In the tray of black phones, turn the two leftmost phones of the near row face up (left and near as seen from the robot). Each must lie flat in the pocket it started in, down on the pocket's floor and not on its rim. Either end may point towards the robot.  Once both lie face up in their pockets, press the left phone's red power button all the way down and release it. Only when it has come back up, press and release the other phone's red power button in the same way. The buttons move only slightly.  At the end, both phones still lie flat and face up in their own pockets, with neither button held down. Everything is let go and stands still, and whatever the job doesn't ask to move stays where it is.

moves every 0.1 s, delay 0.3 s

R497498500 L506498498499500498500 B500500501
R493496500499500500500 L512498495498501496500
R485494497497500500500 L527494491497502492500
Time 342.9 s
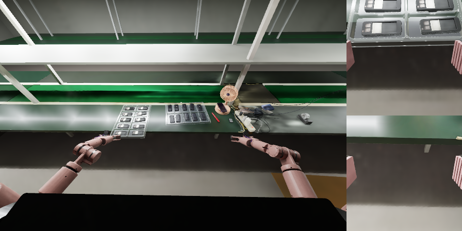C546 R616685376502570572600499499081e614626251 L388684382500569572600502497081e381625256 E500547

R479492495497500500500 L539490488495502488500
R470489494496500500500 L549486486494503484500
R464487492494500500500 L557484484494503481500
R462485492494500500500 L560482484494503480500
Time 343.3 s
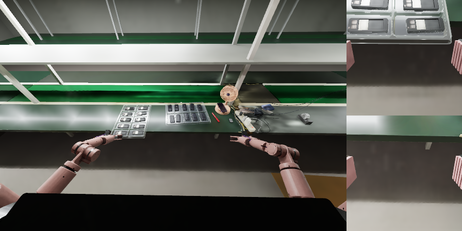C546 R611683374502572569600499499081e609626252 L399681378511572569599489496081e381625256 E500547

R461484493494500500500 L560482485494503481500
R461484493494500501500 L559482485493503481460
R462484493494501501500 L558483484493503481460
R462484493494501500500 L557483484494503481469
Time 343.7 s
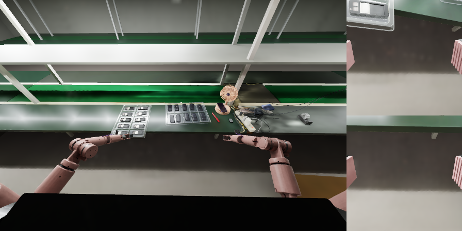C546 R594677370502579561600499499081e596625257 L425673370535571561592460493081e383625256 E500547

R460483493494500500500 L558483483494503481488
R461484492494500500500 L557485483493503482500
R462486492494500500500 L557485483493503482500
R466488493495500501500 L558484483493504481500
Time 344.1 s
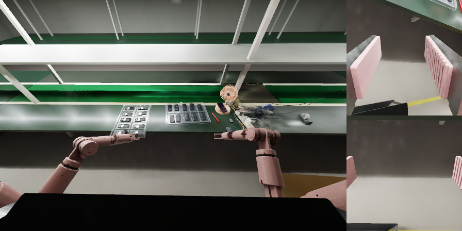C546 R578671366501586552600500498081e583622263 L450665362558563551575434495040e388626257 E500547

R471488495496500501500 L558484482493504481500
R481491497497500500500 L557483483493503482500
R487493499498500500500 L558483482493503482500
R494496500 L551486484494503484500
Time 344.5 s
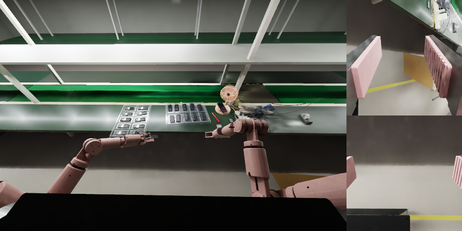C546 R563666363501590544600501497081e573617268 L476657355578547542552415500040e395626257 E500547

R498498501e507502504 L544489486495503486500
Re509503503 L530493490497502490500
R502500502 L518496493497502494500
L508500496
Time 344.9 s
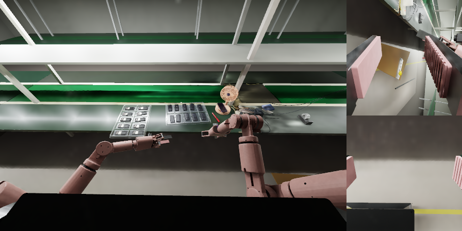C546 R559664362500591541600502497081e570615270 L498650348589529535529404506040e401626257 E500547

L503501498
L501502499
L501502499
L501502498
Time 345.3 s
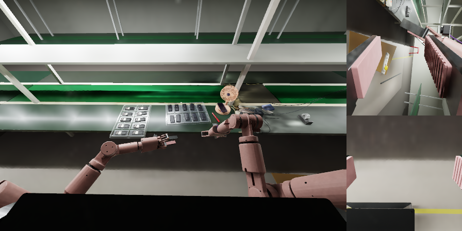C546 R559664362500591542600501497081e571615271 L503648346591524533523403508040e403626258 E500547

L501502498
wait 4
B505502502
B510503503
B514504504
B517505505
B518506505
B518506505
B518507505
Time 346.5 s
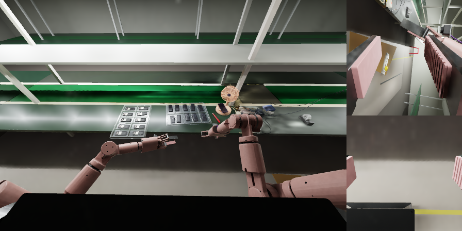C546 R559668365500591542600501497081e571619274 L503652349591525533523403508040e403629261 E500547

B518507505
B518507505
B518506505
B518506505
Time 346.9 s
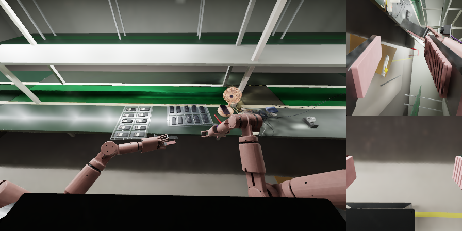C545 R558663365499591542600501499081e572614274 L502647348591525535523403508040e404625258 E500547

B518506505
B518506505
B518506505
B518506505
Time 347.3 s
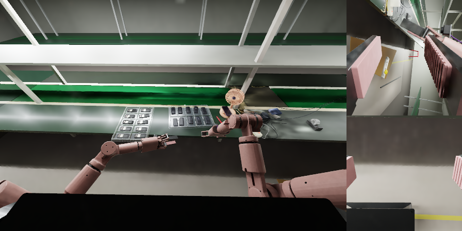C546 R558667364500591542600501498081e571618273 L502650348591525534523403508040e403628258 E500547

B518507506
B518507506
B518507505
B519506505
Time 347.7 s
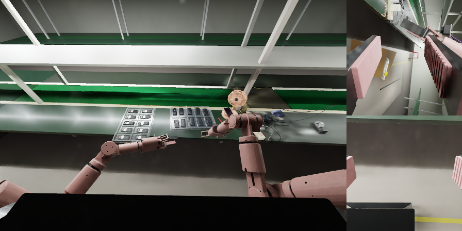C546 R559664363500591542600501498081e572615272 L503648347591525534523403508040e404626257 E500547

B519506505
B519506505
B518506505
B518506505
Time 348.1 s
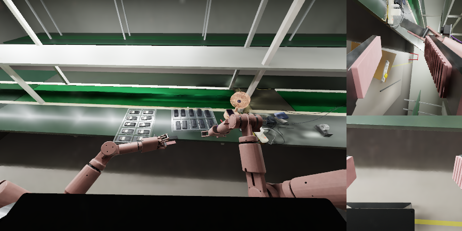C545 R558665363499591542600501499081e572616272 L502649346590525535523403508040e404626256 E500547

B518506506
B518507505
B518507505
B518507505
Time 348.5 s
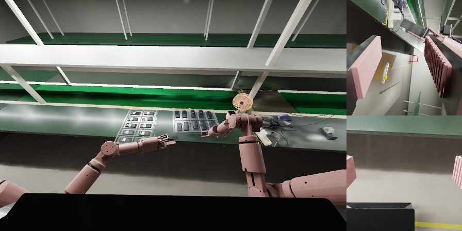C546 R559666361500591542600501499081e572617270 L503650345591525534523403508040e404627255 E500547

B518506506
B518506506
B518506505
B518506505
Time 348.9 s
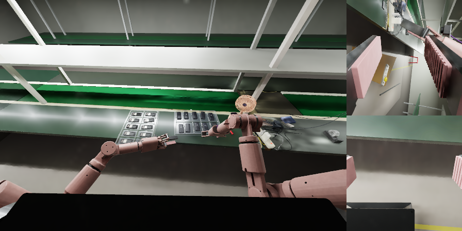C545 R560664365500591542600501499081e573615274 L504648349591525534523403508040e405625259 E500547

B518506505
B518506505
B518506505
B518507505
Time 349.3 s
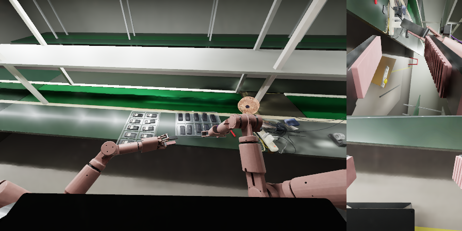C545 R560666365499591542600501500081e574617274 L504649348590525535523403508040e406627258 E500547

B518507505
B518507506
B519506506
B519506505
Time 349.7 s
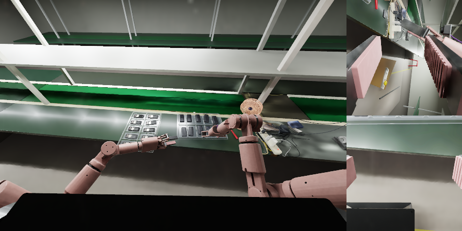C546 R557665363500591542600501498081e570616272 L501649347591525534523403508040e402626257 E500547

B519506505
B518506505
B518506505
B518506505
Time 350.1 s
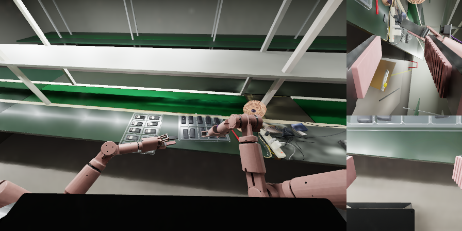C545 R557665368500591542600501498081e570616276 L501648351591525534523403508040e402626262 E500547

B518506505
B518507505
B518507505
B518507506
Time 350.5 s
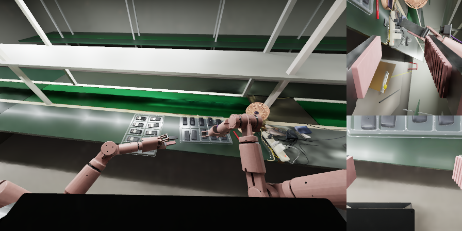C545 R563666360500591542600501498081e575617269 L507650344591525534523403508040e407627255 E500547

B518506506
B518506505
B518506505
B518506505
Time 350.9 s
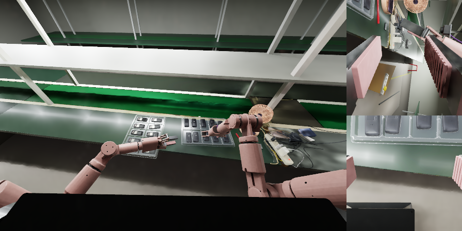C546 R557670364500591542600501498081e570621273 L501654348591525534523403508040e402631259 E500547

B518506505
B518506505
B518506505
B519506505
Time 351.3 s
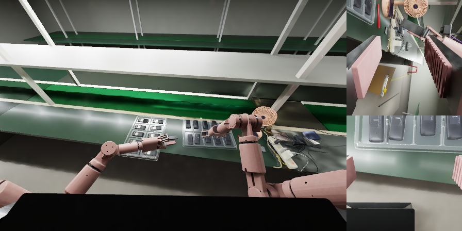C546 R562665364499591542600501499081e576615273 L506648347590525535523403508040e408626257 E500547

B519506505
B519507506
B518507506
B518507505
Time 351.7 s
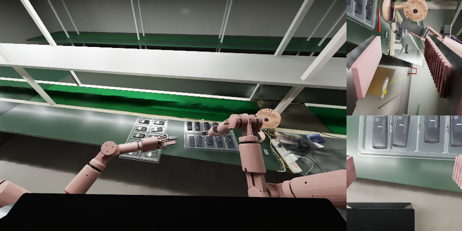C546 R558665361500591542600501498081e570616270 L501649345591525534523403508040e402626256 E500547

B518506505
B518506505
B518506505
B518506505
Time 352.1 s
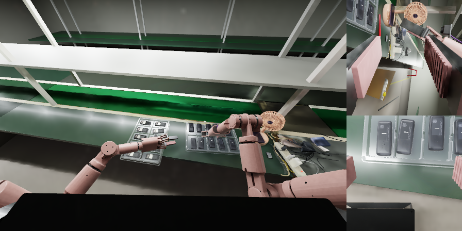C546 R556667360500591542600501498081e568618269 L500651344591525534523403508040e400628255 E500547

B518506505
B518506505
B518506506
B518506506
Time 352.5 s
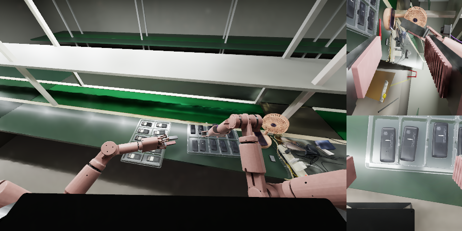C545 R557664362500591542600501498081e569615271 L501648346591525533523403508040e401625257 E500547

B518506505
B519506505
B514505504
B509504502
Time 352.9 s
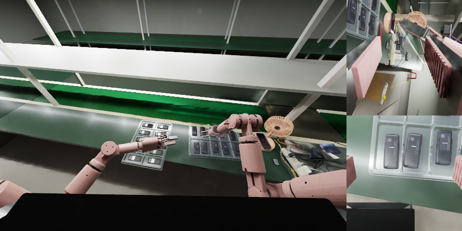C545 R557664362500591542600501499081e570615271 L501647346591525535523403508040e402625255 E500547

B505502501
hold
hold
hold
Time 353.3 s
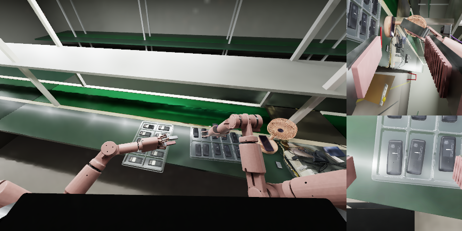C545 R564663365500591542600501498081e576615274 L508647349591525533523403508040e408625260 E500547

hold
R500507500e500507499 L500507500e501507499
R500514500e500514499 L500514500e501514499
R500518500e500518500 L500518500e500518499
R500518500e500518500 L500518500e500518499
R500518500e500518500 L500518500e500518499
